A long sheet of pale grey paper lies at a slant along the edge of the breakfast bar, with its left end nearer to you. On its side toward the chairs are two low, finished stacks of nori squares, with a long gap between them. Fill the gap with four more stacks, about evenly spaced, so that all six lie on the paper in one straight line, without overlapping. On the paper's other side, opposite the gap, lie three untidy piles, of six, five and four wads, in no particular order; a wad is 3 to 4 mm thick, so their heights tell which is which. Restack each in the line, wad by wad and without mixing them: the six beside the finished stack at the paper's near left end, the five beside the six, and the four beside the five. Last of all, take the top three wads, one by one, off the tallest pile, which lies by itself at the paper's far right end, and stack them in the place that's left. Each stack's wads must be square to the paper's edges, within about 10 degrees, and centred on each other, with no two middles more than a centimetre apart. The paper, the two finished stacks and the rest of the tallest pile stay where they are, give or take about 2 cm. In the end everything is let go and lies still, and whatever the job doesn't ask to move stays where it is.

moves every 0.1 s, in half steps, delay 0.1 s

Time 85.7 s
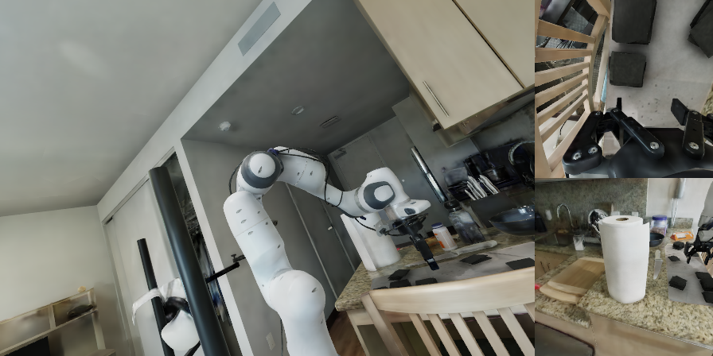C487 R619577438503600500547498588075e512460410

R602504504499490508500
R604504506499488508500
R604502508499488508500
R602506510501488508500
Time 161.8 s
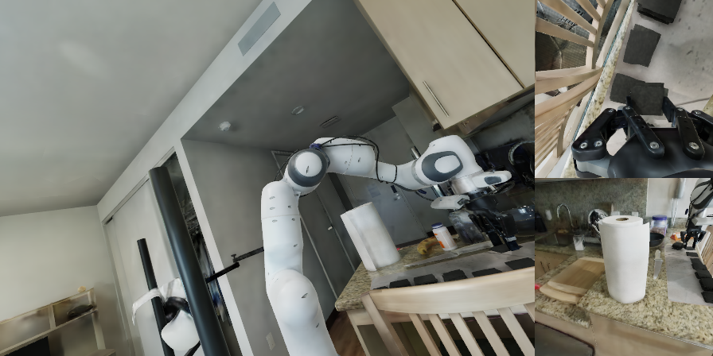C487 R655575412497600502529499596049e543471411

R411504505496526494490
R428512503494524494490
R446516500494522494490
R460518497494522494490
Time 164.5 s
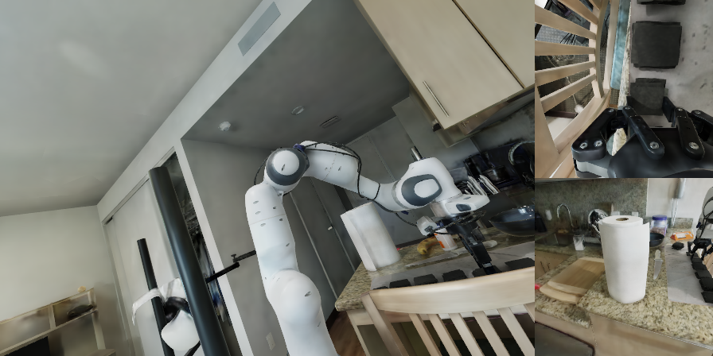C487 R637584414500600500555500584049e530465411

hold
hold
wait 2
R498498500500500500526
R498498500500500500526
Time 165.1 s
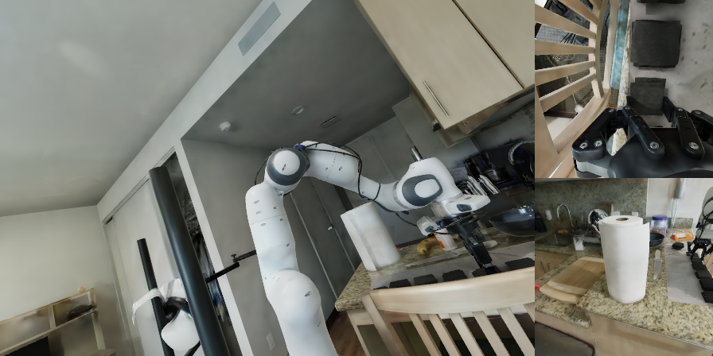C487 R638585414500600500555500584049e531465411

R498490500500500500525
R498482500500500500516
R508464499500510500506
R516446497500520502500
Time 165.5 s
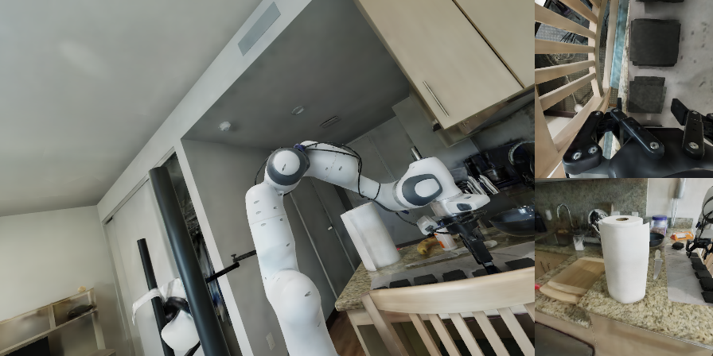C487 R638584414501600500555499583075e531465411

R539442493500524502500
R559444488500526502500
R561460487500522504500
R573482485500522504500
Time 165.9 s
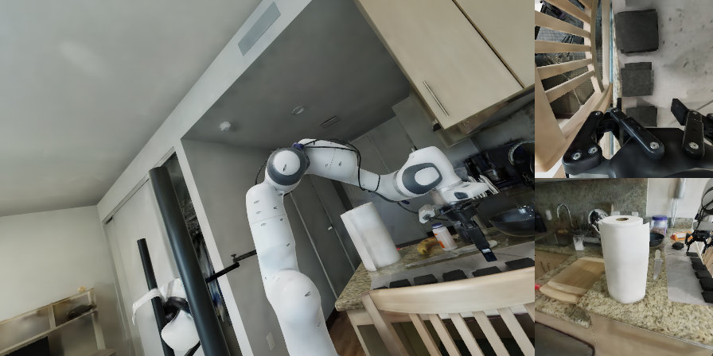C487 R644576413502600500564499577075e532465411

R585498486500522504500
R595508485500522504500
R573510491502516506500
R577508492504516506500
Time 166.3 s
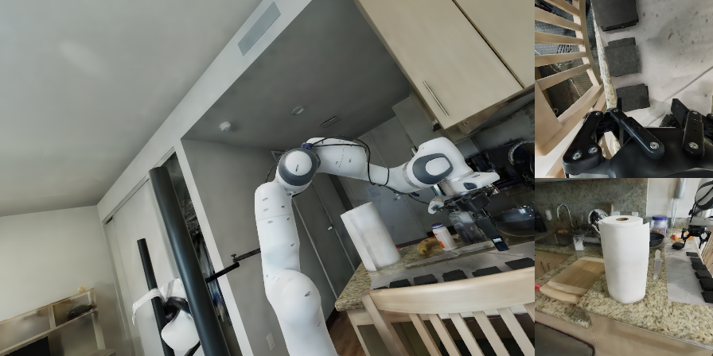C487 R654573411502600499571499570075e539468411

R583506492504518504500
R595502489506520504500
R573502491506516504500
R577506492506518504500
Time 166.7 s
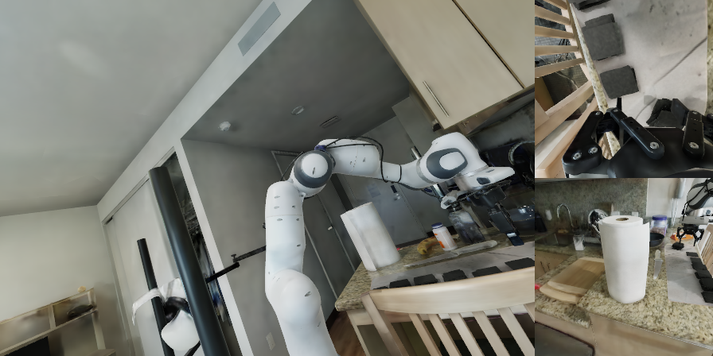C487 R667574409501600498577501564075e549475413

R577508492506520502500
R577506492506522502500
R557504494506516502500
R551508494506516502500
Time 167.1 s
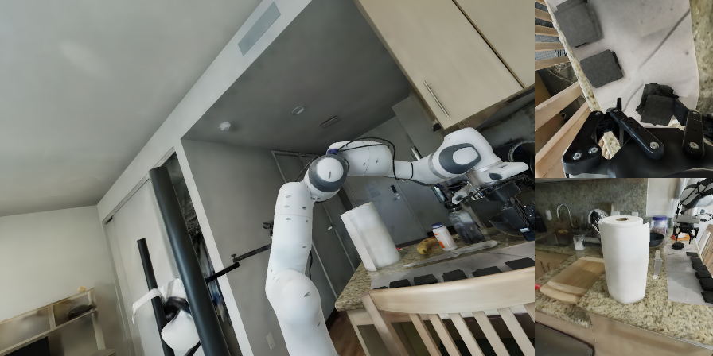C487 R676575408501600497582501557075e558482413

R544508495508516503500
R542508495508518503500
R538506495508516503500
R528506496508512503500
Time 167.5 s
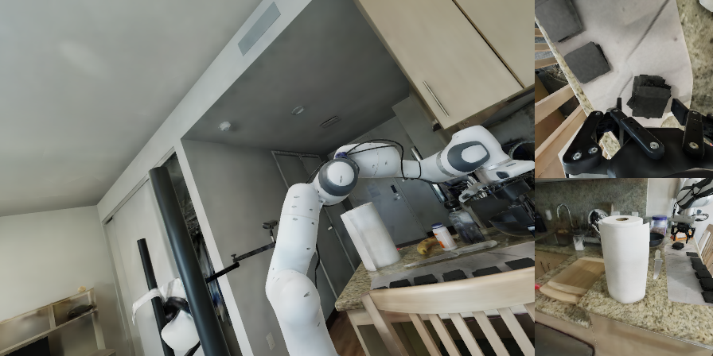C487 R682576407501600497586501552075e563487413

R520508498508514503500
R516512499506516502500
R512514499506518502500
R510514499508516503500
